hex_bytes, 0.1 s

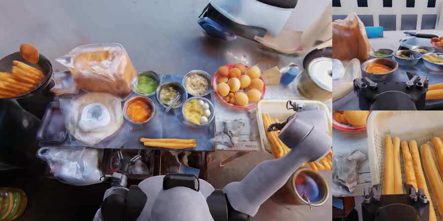R 611 1033 362, -2 100 9, 99 3 -14, 65. L -193 1086 303, 19 24 95, 98 0 -20, 90. Camera 1264, 0 90 44, 100 0 0

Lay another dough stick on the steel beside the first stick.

7F680382A80080080049A800800800800800800000
